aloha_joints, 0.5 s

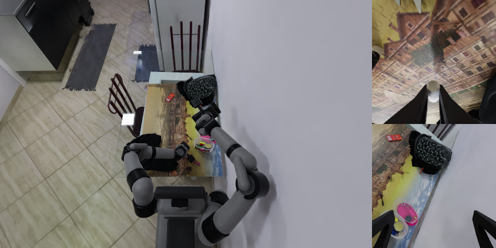R joints -143 38 -117 -100 119 27 15, 454 -112 484, 80 0 -60, 37 -79 49, 89. L joints -59 21 -96 -97 -36 43 -61, 404 32 40, 27 18 -94, -74 67 -8, 12. Camera -142 -22 1352, 51 1 -86, 2 -100 0
[-1.034, 0.361, -1.670, -1.695, -0.625, 0.751, -1.072, 0.14, -2.500, 0.665, -2.038, -1.754, 2.075, 0.465, 0.257, 0.99]

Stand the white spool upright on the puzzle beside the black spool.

[-0.862, 0.638, -1.328, -1.784, -0.284, 0.432, -0.918, 0.10, -2.500, 0.665, -2.038, -1.754, 2.075, 0.465, 0.257, 0.99]
